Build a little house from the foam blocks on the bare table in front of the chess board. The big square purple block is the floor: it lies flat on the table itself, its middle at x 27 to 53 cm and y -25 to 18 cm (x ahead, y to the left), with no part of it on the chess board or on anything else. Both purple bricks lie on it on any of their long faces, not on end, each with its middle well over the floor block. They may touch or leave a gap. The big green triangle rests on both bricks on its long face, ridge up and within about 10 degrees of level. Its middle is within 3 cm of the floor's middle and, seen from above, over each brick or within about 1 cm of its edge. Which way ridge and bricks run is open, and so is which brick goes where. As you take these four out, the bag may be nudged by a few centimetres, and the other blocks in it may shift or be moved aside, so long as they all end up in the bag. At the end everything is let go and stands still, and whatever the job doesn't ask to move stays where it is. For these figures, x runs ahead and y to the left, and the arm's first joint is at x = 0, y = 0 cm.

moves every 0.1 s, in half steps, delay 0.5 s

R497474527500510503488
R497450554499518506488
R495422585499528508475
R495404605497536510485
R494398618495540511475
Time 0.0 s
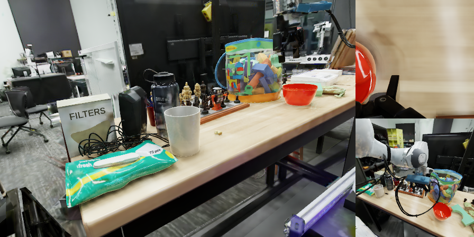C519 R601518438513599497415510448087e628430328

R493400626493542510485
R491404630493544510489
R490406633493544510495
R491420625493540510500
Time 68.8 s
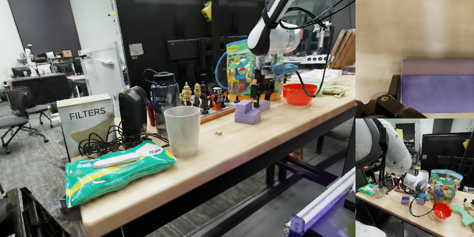C519 R586565457500600500421500438075e612430365

R498458494
R486430478499496498490
R475406459499492498490
R467396445499492498490
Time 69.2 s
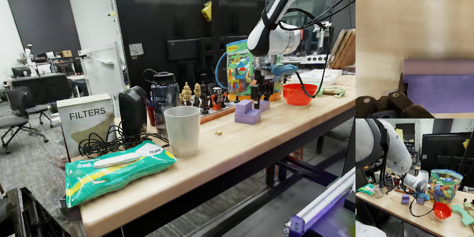C519 R586566457500600500421500438072e611430366

R466396436500494500490
R472410434500496500490
R480426435499496498490
R492448449
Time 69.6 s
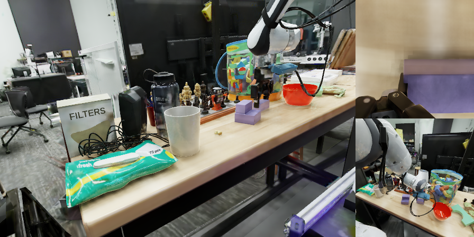C519 R584562457501600501423501436072e613430363

R501464464
R508476474
R510482480
R512484482498504497490
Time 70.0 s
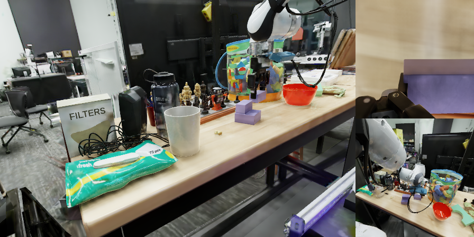C519 R578550451500600501427500432072e619428355

R511482485498504497490
R508482487
R506486491
R503492493
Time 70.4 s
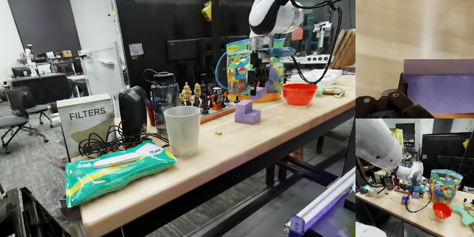C519 R577548448499600501428500431072e622428351

R500498497
hold
hold
R500504503
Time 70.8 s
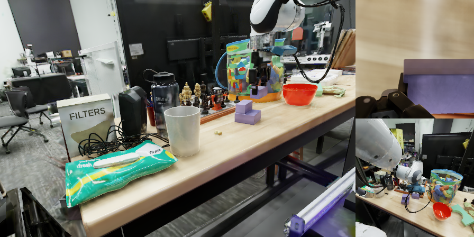C519 R578546447500600500427500432072e623428350

R500504503
R500502503
R500502503
R500502503
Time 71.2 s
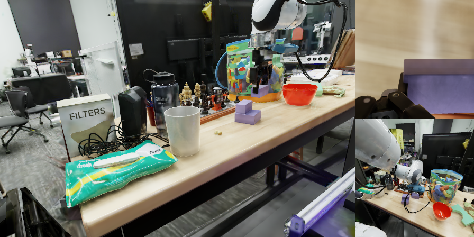C519 R578546446500600500427500432072e625428348

R500502503
R500502503
R489492478500496500490
R478480452499492498490
R473474438497490500490
R465478421498488501490
R462488414500488503490
R465498414501488502490
R466514419501490502490
R467522430502490503490
R474520450502494503490
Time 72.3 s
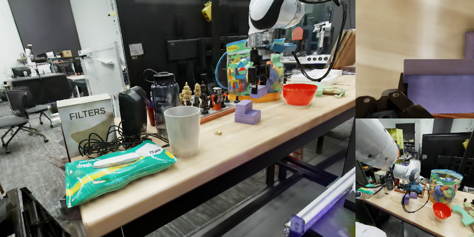C519 R574544440502600498430500429072e626428346

R478526469504496505490
R481530484506498505490
R484526492505500506490
R488528497504500505490
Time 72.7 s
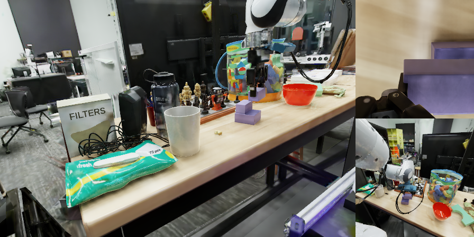C519 R569546428503600497434500425072e628428342

R488528501
R488528504
R486526505
R486524508
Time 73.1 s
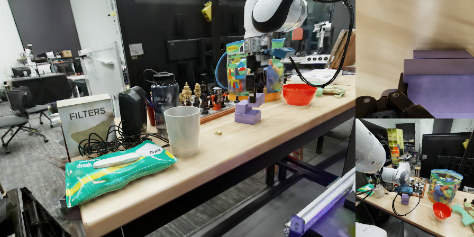C519 R566550424502600498436500423072e628428341

R486520508
R484516509
R481512508
R481508508
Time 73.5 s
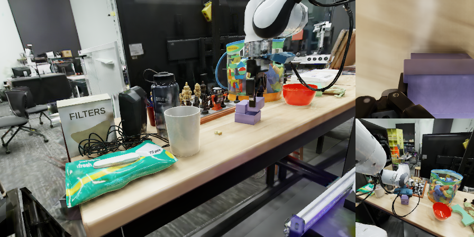C519 R566553424502600499436500423072e627428343

R483504507
R486502508
R486500508
R486500508
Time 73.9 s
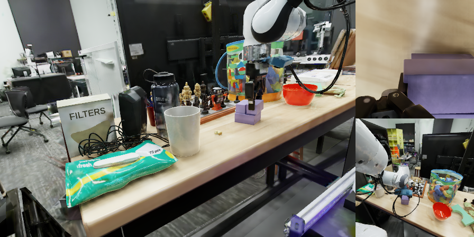C519 R566556424503600499436501423072e625428344

R486500508
R487502507
R492502506
R495502504
R500500503
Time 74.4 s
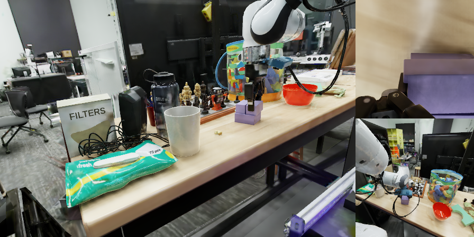C519 R565556425502600499436501423072e625428345

hold
hold
hold
hold
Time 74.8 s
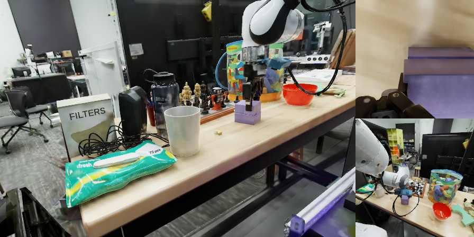C519 R563556425501600499436500423072e624428346

hold
R502500499500500500516
R502500499500500500516
R502500499500500500516
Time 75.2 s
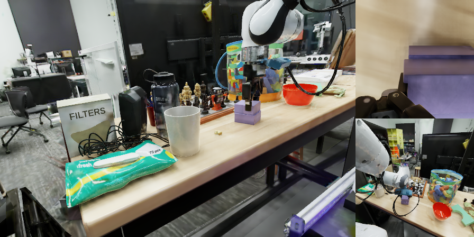C519 R563556426501600499435500424072e624428346

R502500499500500500511
R502468499
R502436499
R505392514499502498500
R510358525499504498500
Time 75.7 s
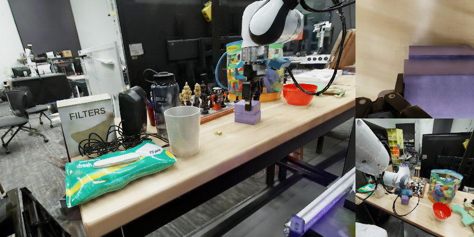C519 R563556426501600499435500424086e624428346

R520344548499510496500
R530346565500516493500
R540356582499520491488
R544368594499524488489
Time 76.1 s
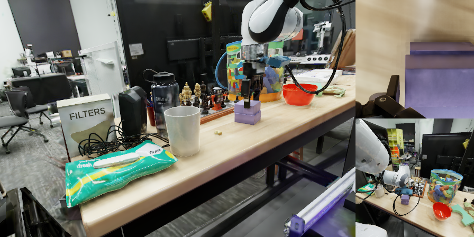C519 R563552427500600499435500424087e626428344

R548376604499526488482
R548384611499528486491
R550392617499530486483
R549394622499530486491
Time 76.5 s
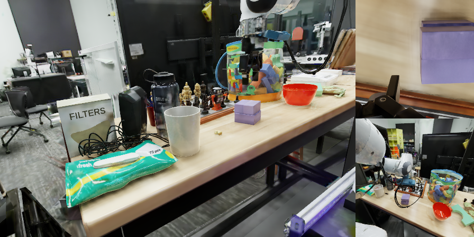C519 R565529436500600500432500427086e629429341

R551398626498530484488
R554400629498532484500
R554404633498534484500
R554410636499534486500
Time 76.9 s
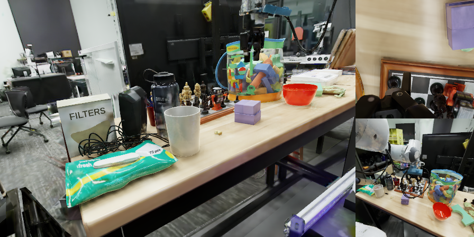C519 R570511450501600501424502435066e626428344

R549428625498532487500
R540444614497528490500
R535456603496528491500
R526468577497522492500
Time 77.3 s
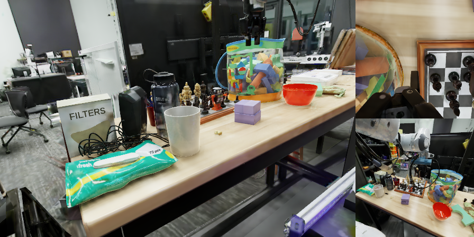C519 R578496468505600503416506446053e618428354

R531478577497522492500
R535488579499524491500
R540492587499526491500
R534496571498522494500
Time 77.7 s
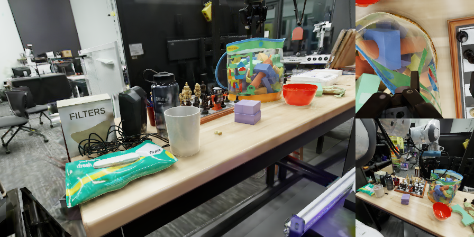C519 R585486485510599504410510457053e611431367

R536512570498522494500
R539528568500524493500
R542538568499524491500
R537534557500522493500
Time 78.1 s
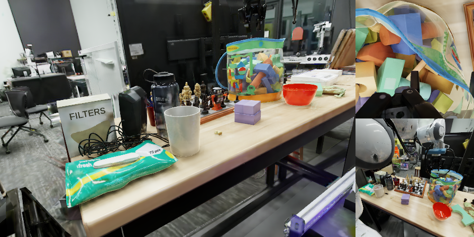C519 R589484497513599504407514465053e605436378

R534536550501520494500
R529532541501518494500
R526528536502516496500
R523524532503514498500
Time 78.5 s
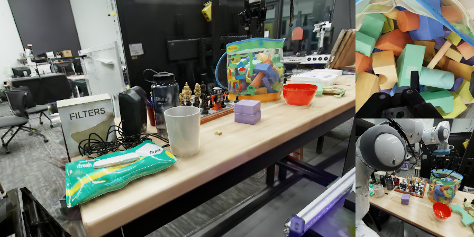C519 R594488507516599503405517473053e602441387

R521520529503512498500
R519518523502510499500
R518514522503510500500
R517512520503510500500
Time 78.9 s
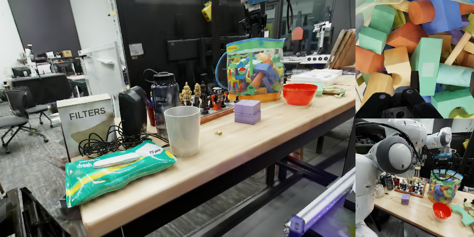C519 R597494512520598502404520479053e601445393

R517512520503510500500
R518512519503510500500
R515510517503510500500
R512506513503508500500
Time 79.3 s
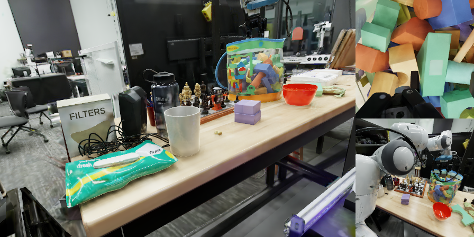C519 R599497515521598502404521482053e600448396

R510502510503508500500
R510500507501506502500
R510498507500506500500
R509498506500506500500
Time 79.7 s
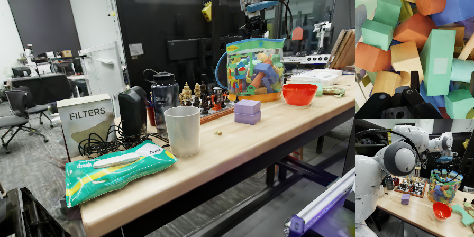C519 R600499517522598502404522484053e600449397

R508500504
R506500501
hold
R498500494
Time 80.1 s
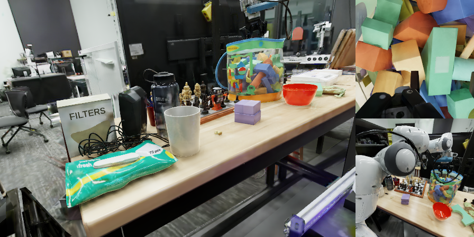C519 R601500518522598503404522484053e600449397

R495500494
R496500495
R499500496
hold
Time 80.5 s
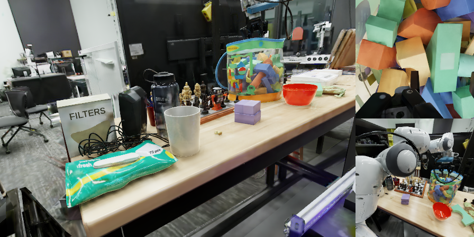C519 R602500519522597503403522487053e601450398

hold
hold
hold
hold
